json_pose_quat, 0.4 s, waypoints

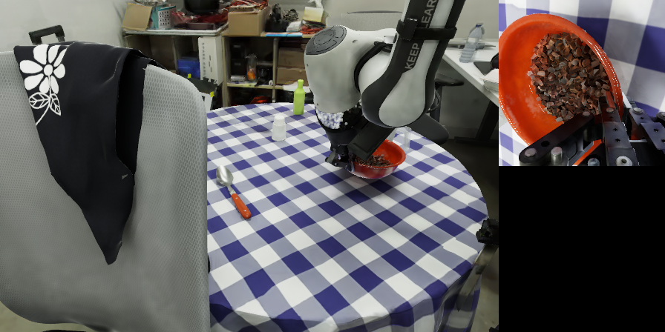R 466 -281 51, -18 -41 -89, 38 81 -45, 7. Camera 386 416 462, 38 -76 -53, -90 -44 -1
{"arm": {"position": [0.466, -0.281, 0.051], "rotation": [0.044, -0.211, -0.950, 0.227], "gripper": 0.007}}

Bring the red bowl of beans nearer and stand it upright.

{"arm": {"position": [0.455, -0.278, 0.039], "rotation": [0.054, -0.216, -0.948, 0.228], "gripper": 0.000}}
